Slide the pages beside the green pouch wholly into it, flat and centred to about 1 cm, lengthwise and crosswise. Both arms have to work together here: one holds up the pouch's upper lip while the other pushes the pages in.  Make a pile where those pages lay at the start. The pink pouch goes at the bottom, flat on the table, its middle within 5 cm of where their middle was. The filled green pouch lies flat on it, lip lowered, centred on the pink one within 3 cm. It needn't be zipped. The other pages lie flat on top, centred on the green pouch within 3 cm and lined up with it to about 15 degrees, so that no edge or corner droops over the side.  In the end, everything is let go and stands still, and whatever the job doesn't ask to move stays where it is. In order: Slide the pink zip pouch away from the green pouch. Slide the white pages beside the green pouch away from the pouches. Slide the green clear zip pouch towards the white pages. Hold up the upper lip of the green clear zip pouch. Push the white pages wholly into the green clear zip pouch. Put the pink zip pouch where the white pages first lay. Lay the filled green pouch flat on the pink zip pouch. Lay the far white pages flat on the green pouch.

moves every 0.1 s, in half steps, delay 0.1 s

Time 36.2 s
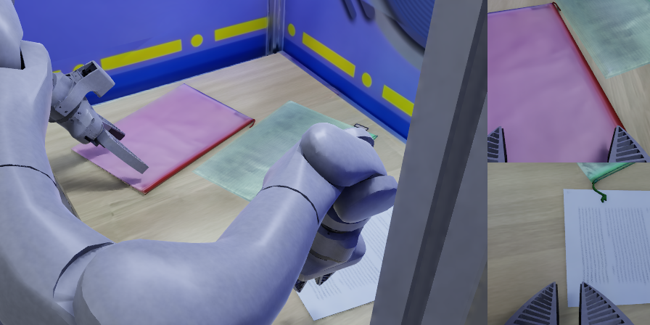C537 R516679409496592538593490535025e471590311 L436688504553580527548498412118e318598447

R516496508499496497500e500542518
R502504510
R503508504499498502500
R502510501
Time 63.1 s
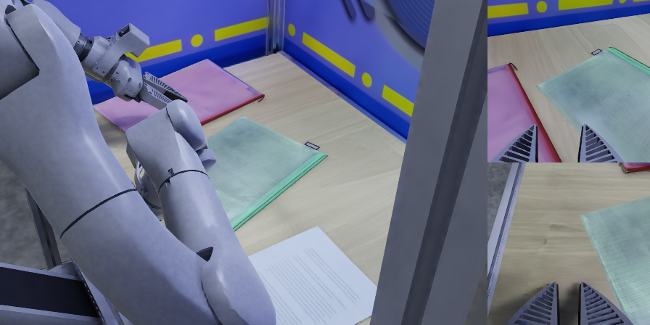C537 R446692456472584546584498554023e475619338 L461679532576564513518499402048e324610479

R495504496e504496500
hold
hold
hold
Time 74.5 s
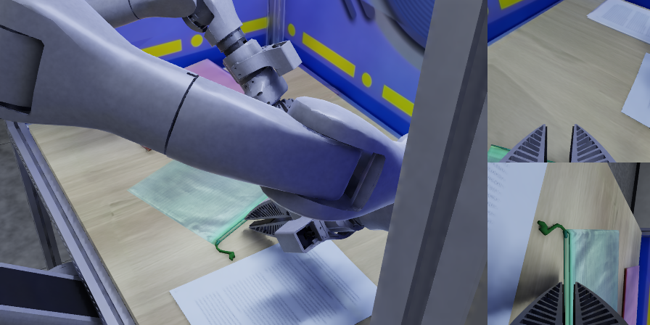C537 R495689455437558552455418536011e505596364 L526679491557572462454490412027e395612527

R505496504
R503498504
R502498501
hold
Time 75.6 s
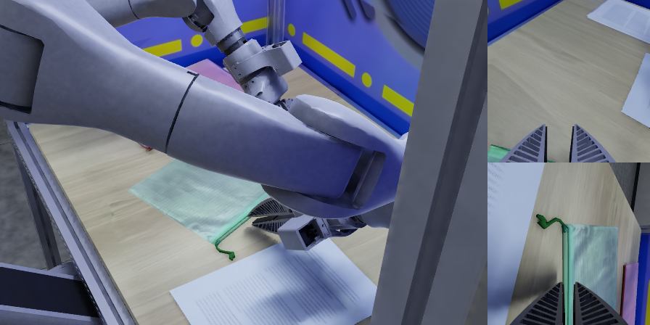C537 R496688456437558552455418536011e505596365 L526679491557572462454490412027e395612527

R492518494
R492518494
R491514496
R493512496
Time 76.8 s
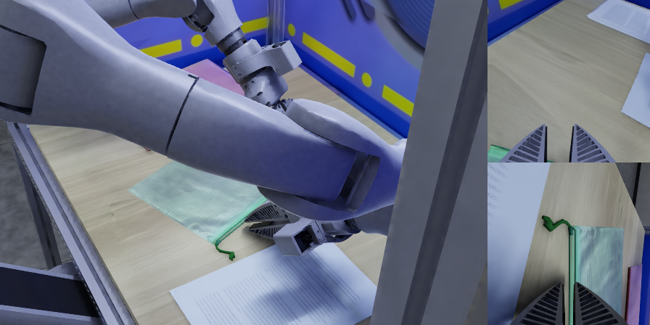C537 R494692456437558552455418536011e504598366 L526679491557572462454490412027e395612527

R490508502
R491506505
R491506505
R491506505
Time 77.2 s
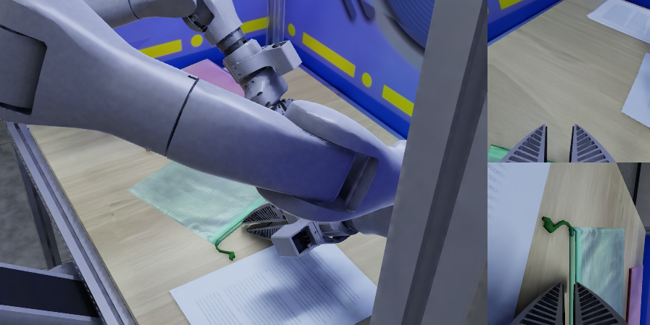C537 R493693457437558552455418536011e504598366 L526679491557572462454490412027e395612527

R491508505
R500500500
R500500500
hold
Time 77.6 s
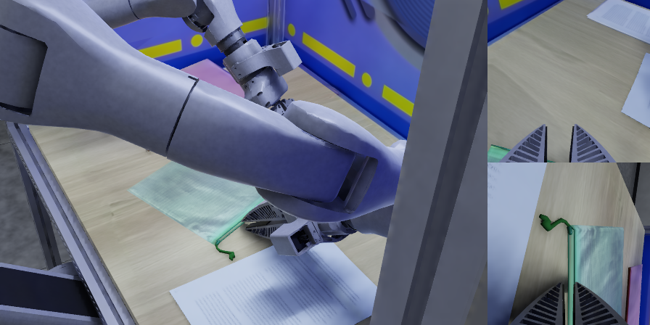C537 R493693458437557552455418536010e504598366 L526679491557572462454490412027e395612527

hold
R496500500
R495500502
R490500506
R486498511
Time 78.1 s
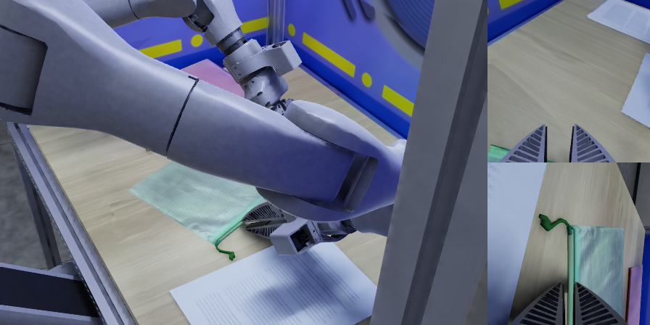C537 R493693458437558552455418536010e504599367 L526679491557572462454490412027e395612527

R488500507
R487502503
R487502503
R487500505
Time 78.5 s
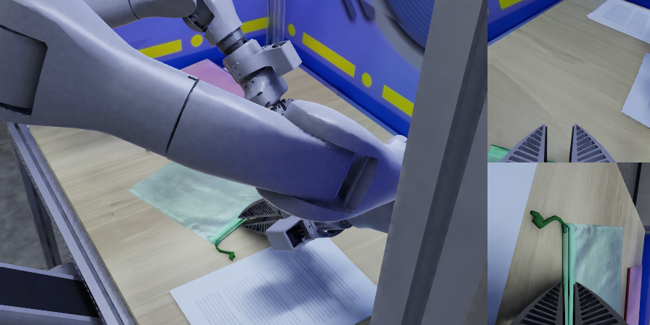C537 R492693460437558552454419536010e504599367 L526679491557572462454490412027e395612527

R487502503
R490504502
R491504500
R494506499499500502490
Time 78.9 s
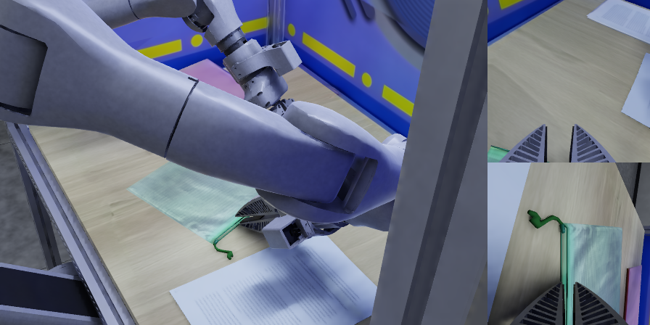C537 R490693461437558552454419536010e504599366 L526679491557572462454490412027e395612527

R494506499500500500490
R495506497
R496504498
hold
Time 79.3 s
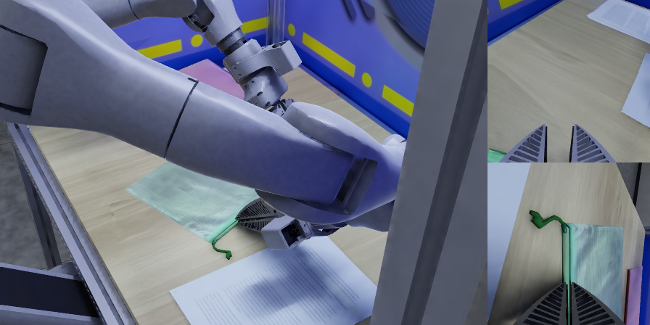C537 R490693460437558552454419536002e504599366 L526679491557572462454490412027e395612527

hold
hold
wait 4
R496494498498502499499
R490490497496504498499
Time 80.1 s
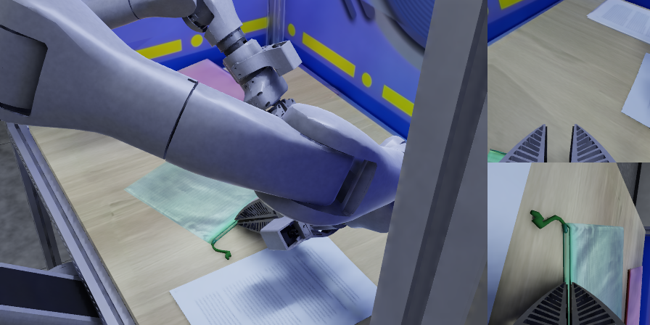C537 R490693461438558552454419536002e503599365 L526679491557572462454490412027e395612527

R478480489494508495499 L502504487504504502500
R469472485491510491499 L503506475505508503500
R461468479489512490499 L510506458511516505500
R459464480487516489499 L512506439514522507500
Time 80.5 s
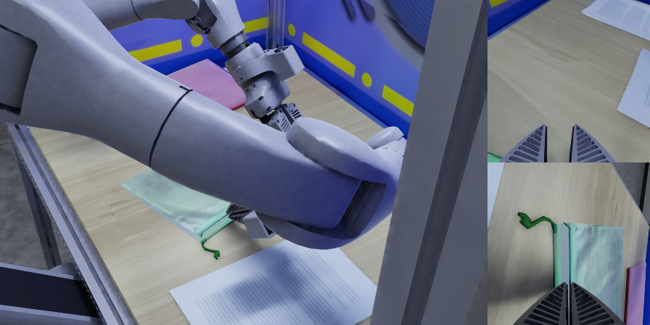C537 R485688460444563553453423543002e503596355 L526681486554575461450491414027e398612527

R474478485493510492499 L515496465511514505500
R475480488495510493499 L517494466511514505500
R464474491493514492499 L513506446514520507500
R468480489494512495499 L516498454512516503500
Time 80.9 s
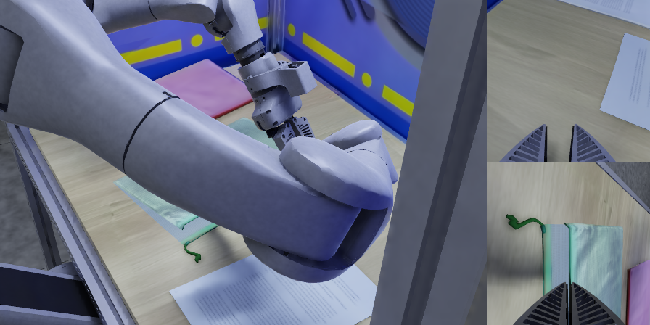C537 R478683458453570554453428551002e500592342 L527683476544581461439496421027e410608527

R465484490493512496499 L519494456512516503500
R458482490491516496499 L516504441514522507500
R461484492494512495499 L518496453512516503500
R460486491494514495499 L522492455513516504500
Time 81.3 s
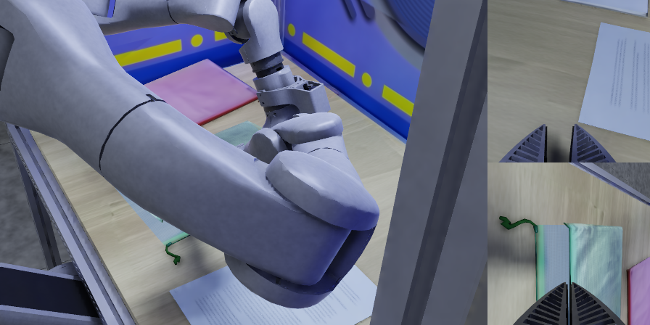C537 R471679457461574554455433560002e496590333 L529685464536586463429499430027e423603525

R455486491493516496499 L514504444514520507500e579458472
R457488492494512499499 L519494452512518503500
R469494496494510499499 L520492463510514503500
R475496497495508497499 L516496463507512504500
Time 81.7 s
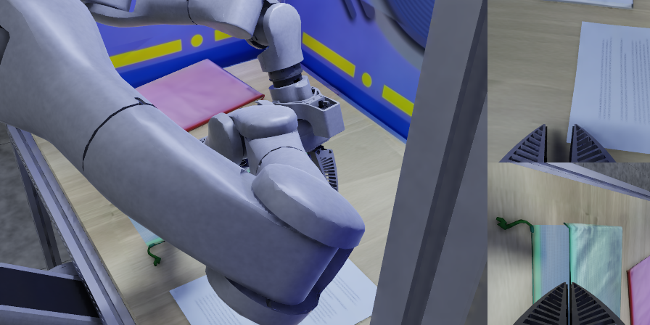C537 R464677456468578554459437566002e493589329 L530687455527590467421502439027e436596520

R479498497496506498499 L515496465506510501500
R484498497 L511496472506510501500
R487500496498502499499 L507498477505508503500
R490502497e493510496 L510496485504506502500
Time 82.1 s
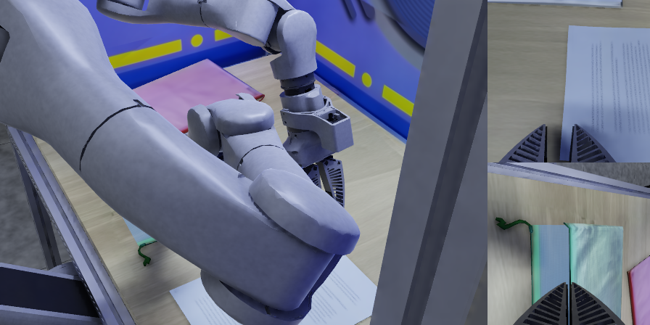C537 R460675455471580553462439570002e492589328 L532687449522593470416502445027e444592514

R492502498498502499499 L507498486
R491502496 L505498489503504499500
R494500499498502499499 L502500487
R497500501 L503500488502504501500
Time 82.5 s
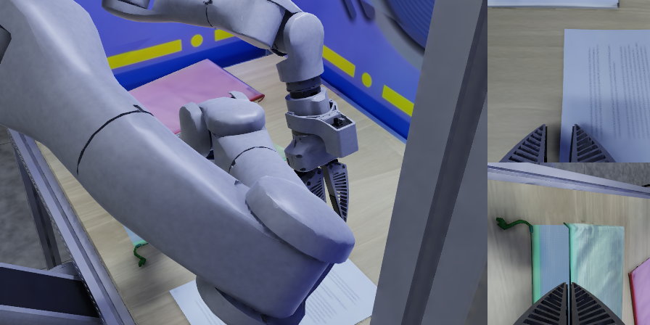C537 R459676455472580553462440571002e491590327 L532687447521593471415503447027e446590512

R496500500 L503502490504504502500
R496500500 L504498491
L504498493
hold
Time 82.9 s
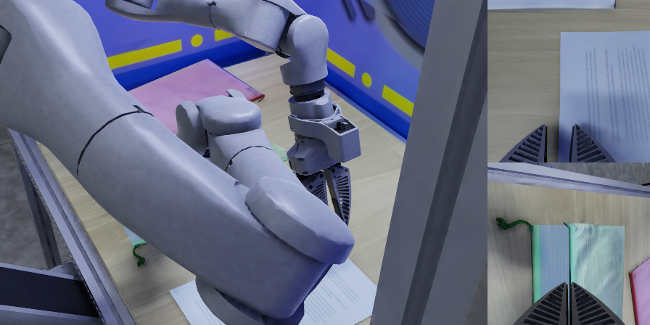C537 R459675455473580553463441571002e491591327 L533687445520594471414503449027e448589510

hold
hold
L504510493
L507520486500502500500
L505516485
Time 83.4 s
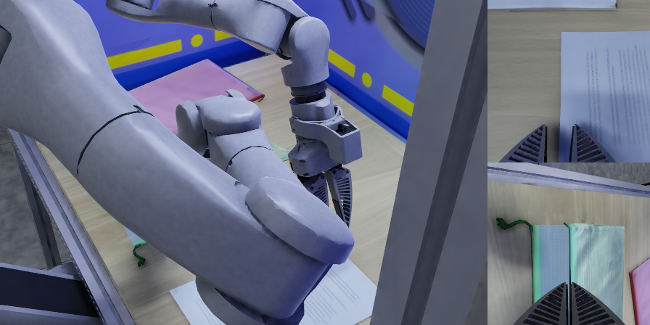C537 R459675455473580553462441571002e491591327 L534688444520594472414503449027e449590509

L504514487
L504516487
L503516486
L502512487
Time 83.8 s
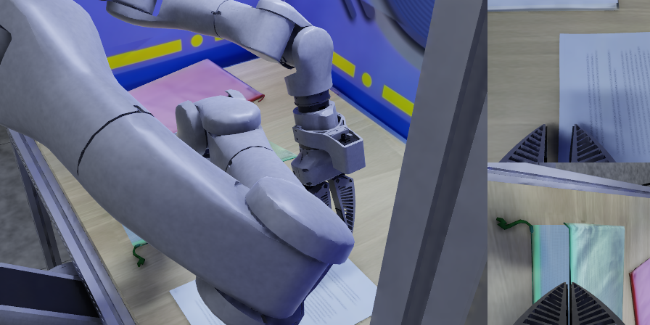C537 R459676455473581553462441571002e491591327 L535691442520594472414503450027e450590507

L502508492
L500510496
L499512497
L498512499
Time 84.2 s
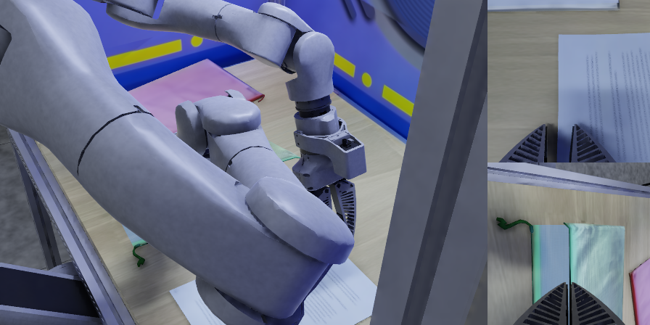C537 R459676455473581553462441571002e491591327 L535692441520594471414503450027e450591505

L499510497
L501510498
L499508497500500500489
L499504497500500500489
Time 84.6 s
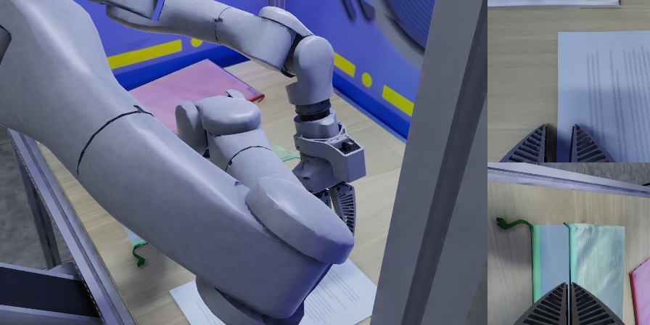C537 R459676455473581553462441571002e491591327 L535694441520594471414503450021e450592505

L499504497500500500495
hold
hold
hold
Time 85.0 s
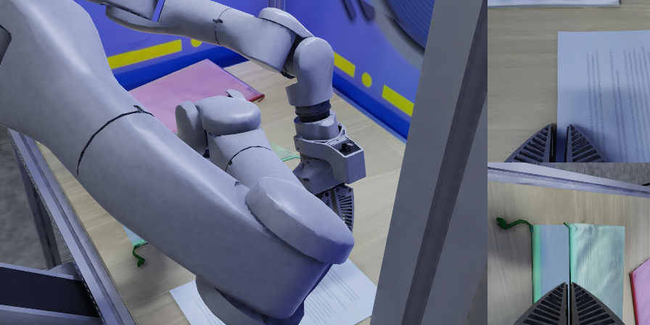C537 R459676455473581553462441571002e491591327 L535694441520594472414503450015e450592505

L500500500500502500494
L500500500500502500494
hold
hold
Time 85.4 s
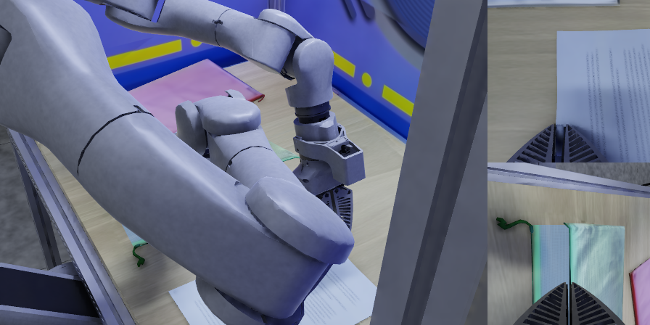C537 R459676455473581553462441571002e491591327 L535695441520594471413503450009e450592505

hold
hold
L500500500500500500491
L500500500500500500491
L500500500500500500493
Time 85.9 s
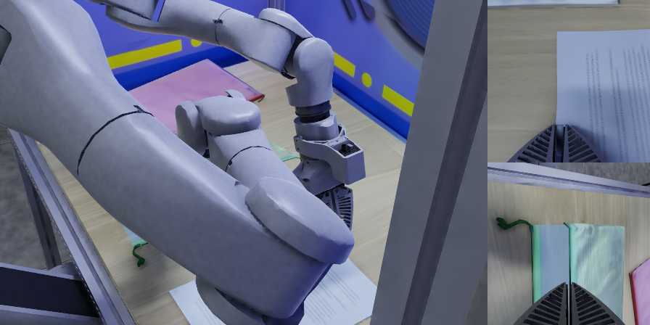C537 R459676455473580553462441571002e491591327 L535695441520594471413503450008e450592505

L500500500500500500493
L500500500500500500493
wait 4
L496498507504500502493
L494498513507500504493
L487494527513502506493
L482492536513504509493
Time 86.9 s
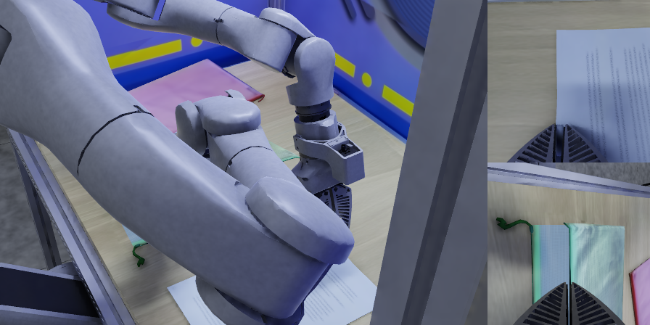C537 R459676455473580553462441571002e491591327 L533695443518595474413503451008e451590504

L479488552516504508493
L475488564516506508493
L471490568513506506493
L474490572508504502493
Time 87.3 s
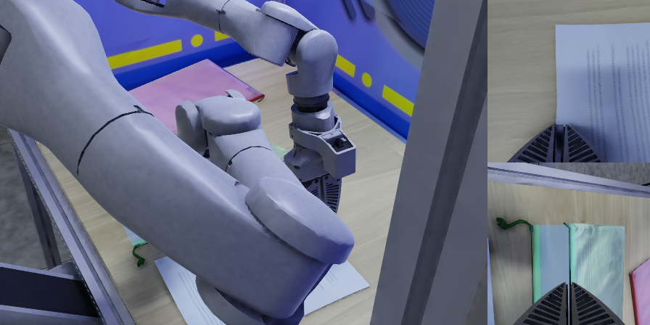C537 R459676455473580553462441571002e491591327 L528694453511598484411502455008e453584506

L482494545
L481500544
L473502551498502499493
L471506555495502497493
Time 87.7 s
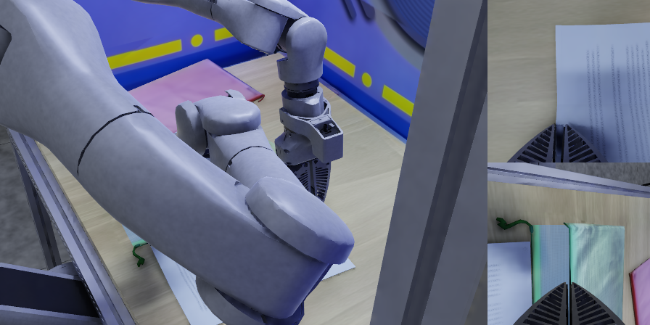C537 R459676455473580553462441571002e491591327 L524693463510598486410503457008e449582514

L473508545490500497493
L480510528490498497493
L485512517490500497493
L489508504494500499514
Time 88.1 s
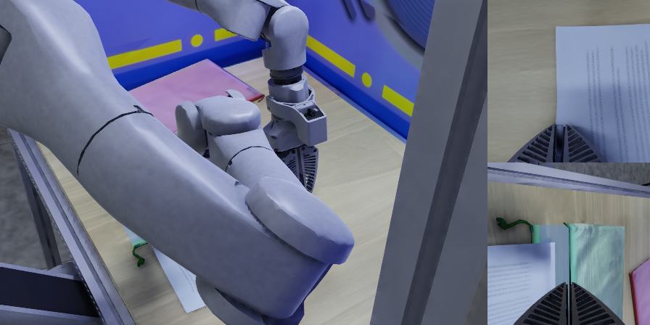C537 R459676455473580553462441571002e491591327 L520693472513597481410503457008e441583523

L494502499498500499505
L496498494500500500515
L497498496500500500510e504490502
L504492487502500501507
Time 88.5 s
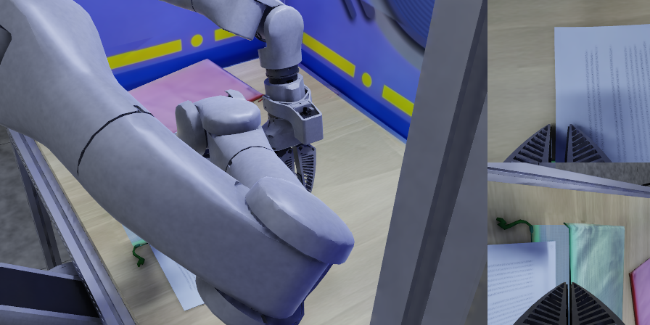C537 R459676455473580553462441571002e491591327 L519694472513597479410503457019e439584525

L515482478
L525482454507498504500
L526490437512498508500
L527488440511498505500
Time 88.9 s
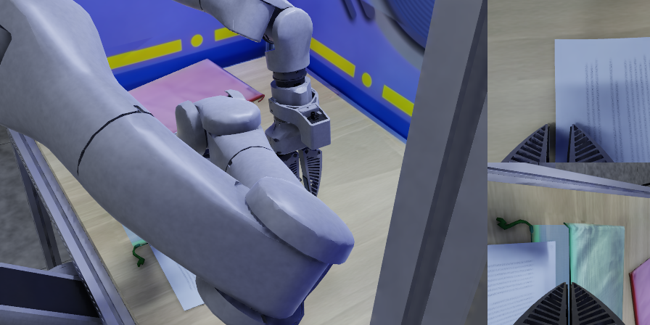C537 R459676455473580553462441571002e491591327 L522692467511598483410503457022e445581519

L526490448510498503500
L522498455511498505500
L519498456509500504500
L519496462507500504500
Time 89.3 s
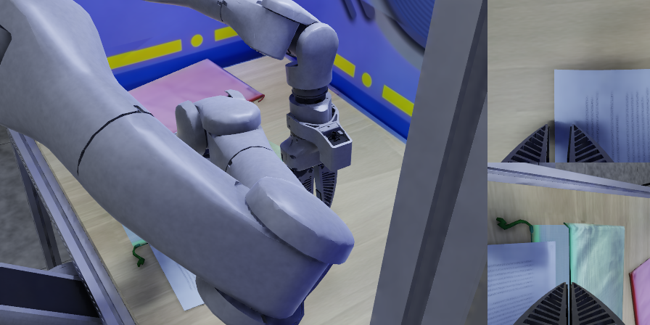C537 R459676455473580553462441571002e491591327 L526692457508599491410503456022e455578505

L514498471507500504500
L510498480
L507498481
L504500487504498502500
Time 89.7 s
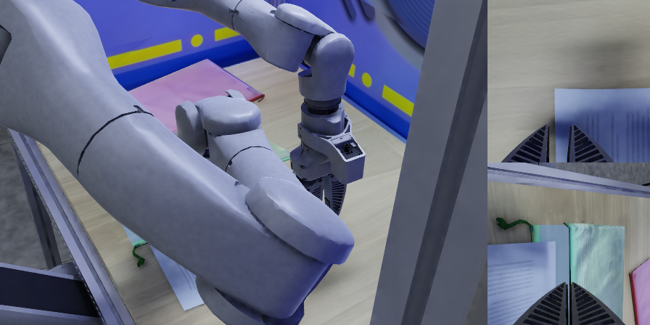C537 R459676455473580553462441571002e491591327 L529692453506600494410503456022e460576495

L504500487e513482469
L506498487e511480472
L511494492503500499500
L508496488
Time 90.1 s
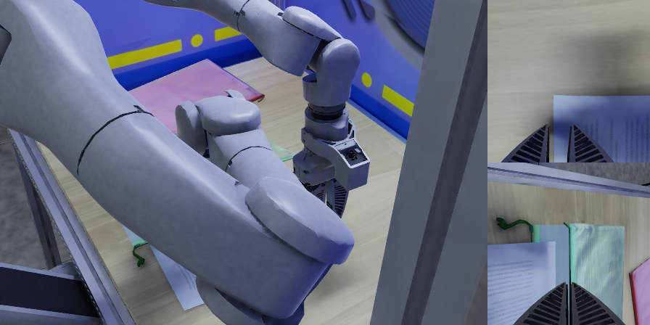C537 R459676455473580553462441571002e491591327 L530692451505600497411503455022e462574490

L503500484502500501500
L501500489
L500500491
L500500496
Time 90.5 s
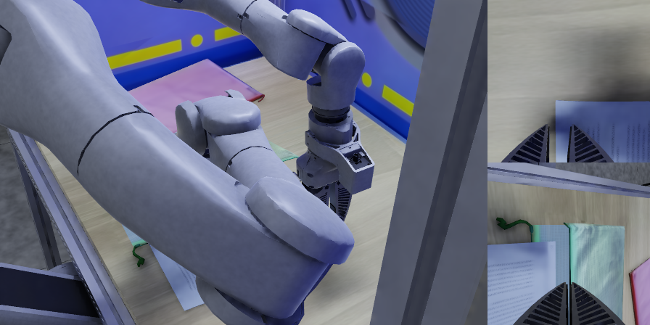C537 R459676455473580553462441571002e491591327 L531692450505600498411503455022e463573487

hold
hold
L497500496
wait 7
L508502488
L514506476
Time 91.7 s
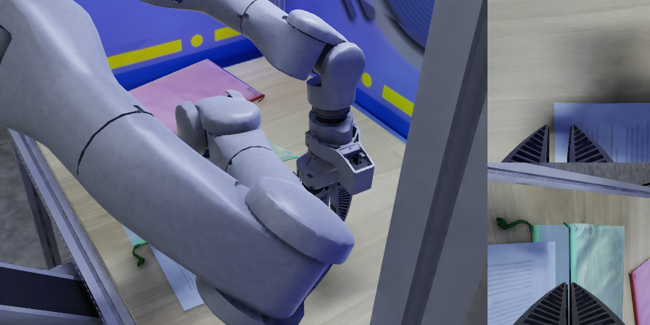C537 R459676455473580553462441571002e491591327 L531692449505600498411503455022e463573486

L519506465
L519506465
L511510477
L503514488
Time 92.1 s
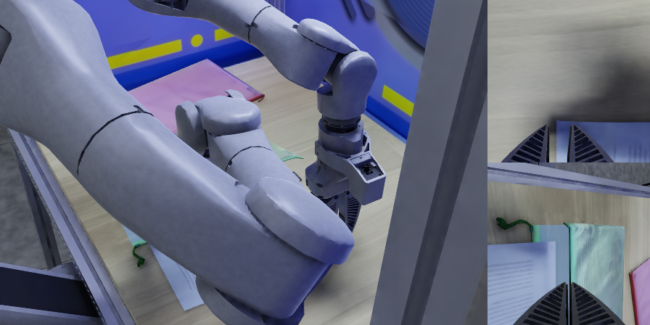C537 R459676455473580553462441571002e491591327 L534693443504600498411503455022e464572477

L503514499
L504512502
L504508502501502498494
L502504501503502499494
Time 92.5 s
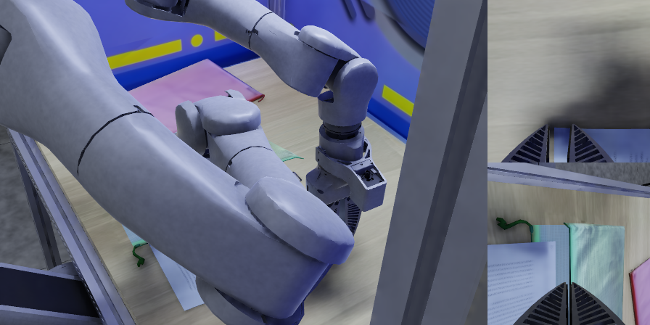C537 R459676455473580553462441571002e491591327 L534695443504600497411503455021e463573475

L502502501500502500495e501496494
hold
L507498504
L505498503
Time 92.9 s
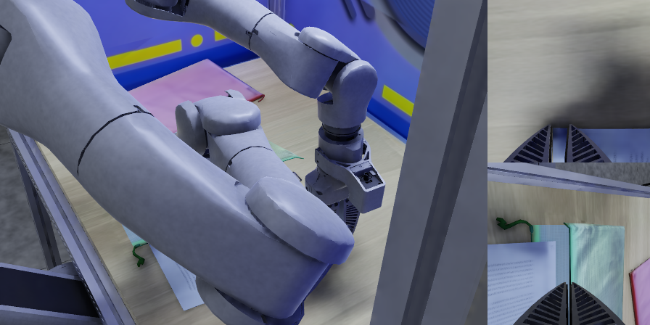C537 R459676455473580553462441571002e491591327 L533695443504600498410502456016e464573475

L504498502501500498493
L503500499500500500493
hold
hold
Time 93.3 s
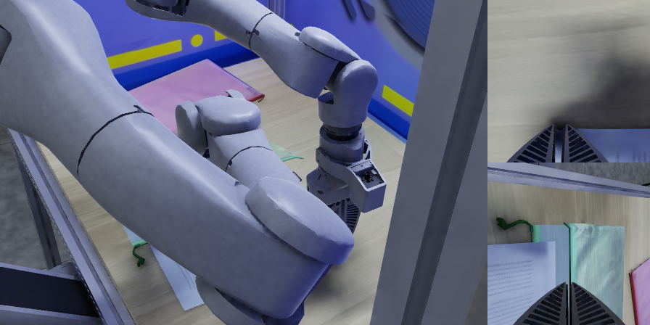C537 R459676455473580553462441571002e491591327 L534695443504600498410503456009e464573474

hold
hold
L498500499500500500491
L498500499500500500491
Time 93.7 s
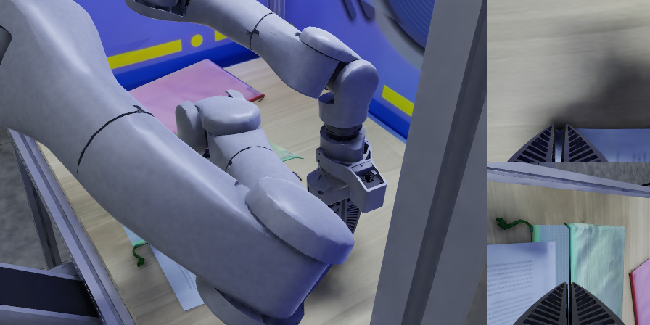C537 R459676455473580553462441571002e491591327 L534695443504600498410503456008e464572474

L499500502500498500493
L501500503500498500493
L501500503500500500493
L494498513
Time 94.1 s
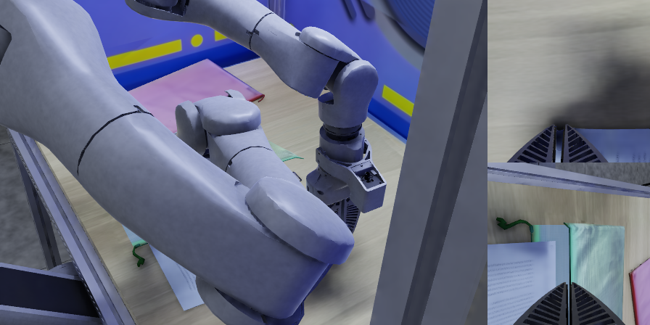C537 R459676455473580553462441571002e491591327 L534695443504600498410503456008e463573475

L485498526
L477498551
L470498566
L474498563
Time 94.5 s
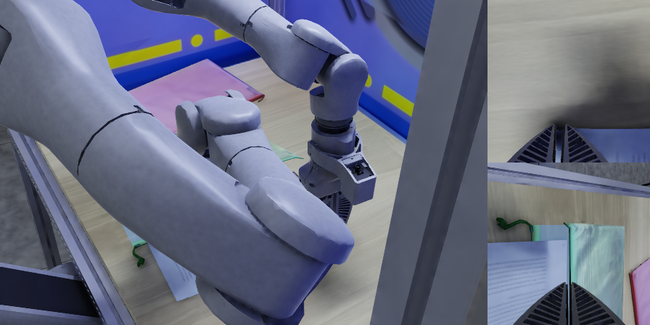C537 R459676455473580553462441571002e491591327 L530695449504600497410503457008e463573485

L472498562
L470496566
L468496569
L467496571504500500493
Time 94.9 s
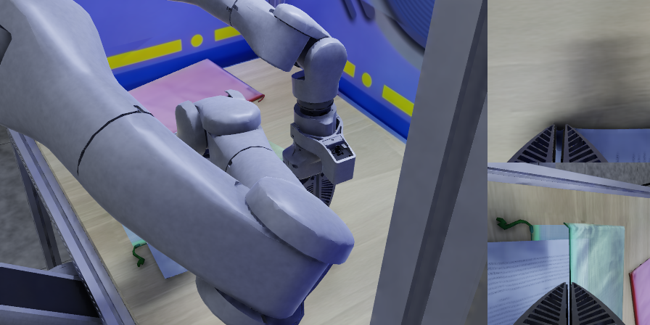C537 R459676455473580553462441571002e491591327 L523695462504600498410503456008e458574501

L467496571506500501493
L473498560505500503493
L477498551514500507493
L479496543520500510493
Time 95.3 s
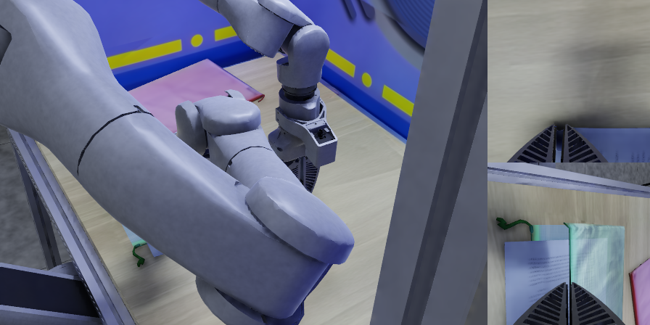C537 R459676455473580553462441571002e491591327 L518695473502600502410503457008e455572508

L490492533519500507493
L499492520510500503493
L499494515512502503493
L495496520515500505493
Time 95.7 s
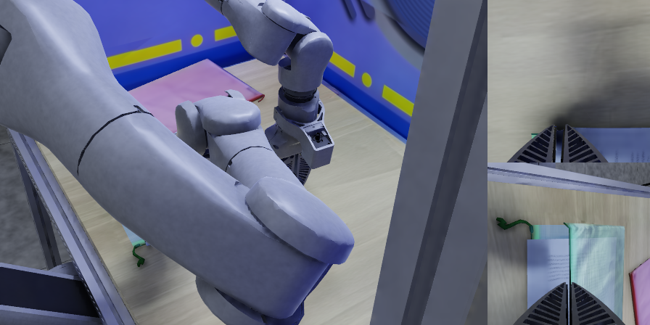C537 R459676455473580553462441571002e491591327 L514694479496599513409502458008e459568502

L497494516513500504493
L499496515512500503493e516476463
L500496513510500503493e514476462
L510490507509502500493
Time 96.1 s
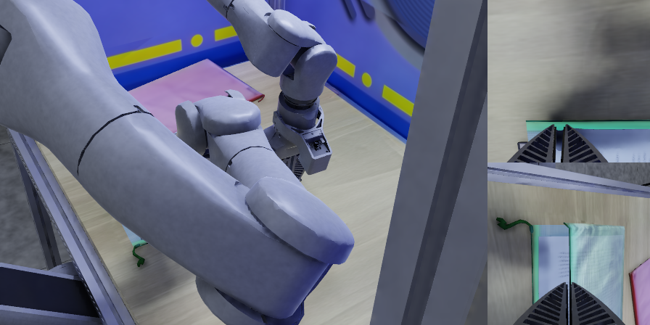C537 R459676455473580553462441571002e491591327 L512694482492598521410502457008e461566496

L504494506506502501493
L496498507507500504493
L495498511507500504493
L500498504505500503493
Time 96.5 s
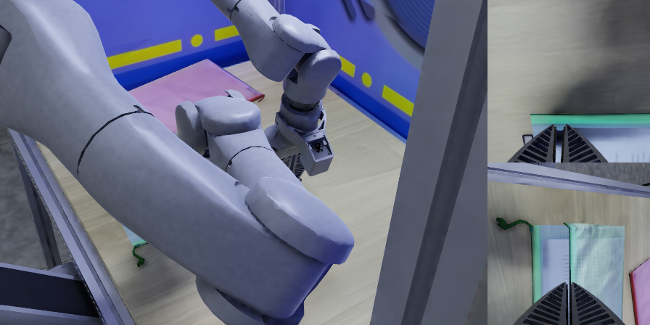C537 R459676455473580553462441571002e491591327 L512693484491596526409503458008e463564491

L500498504504500502517e504490482
L504498502502502501517
L506496501501502498514
hold
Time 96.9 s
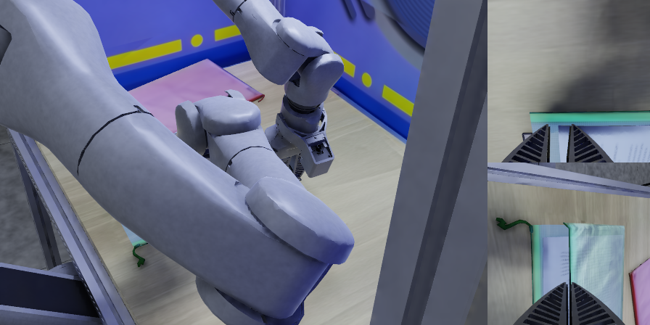C537 R459676455473580553462441571002e491591327 L512693485490596528409503458021e464563489

hold
hold
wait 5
L502496496
L504488493
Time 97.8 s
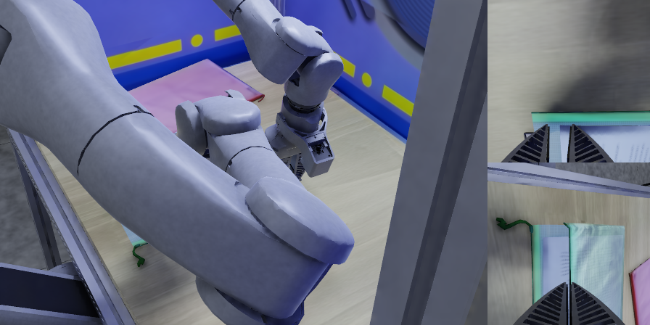C537 R459676455473580553462441571002e491591327 L512693484491596528409503458022e464562488

L512468486
L519450480
L522434482
L525428486e503436470
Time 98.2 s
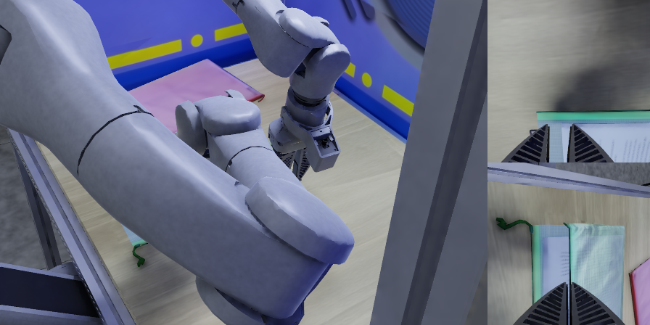C537 R459676455473580553462441571002e491591327 L514685481490596527409502459022e464557485

L522434491e502438470
R501504498 L525426499
R501506498504500502499 L513422509
R500508496 L504428511
